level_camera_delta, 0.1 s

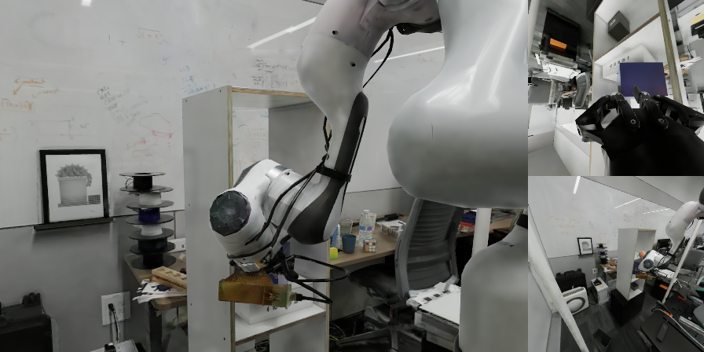R 12 310 813, 19 58 79, -97 0 24, 30. Camera 184, 0 10 99, 100 0 0

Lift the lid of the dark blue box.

R506509520501500499501
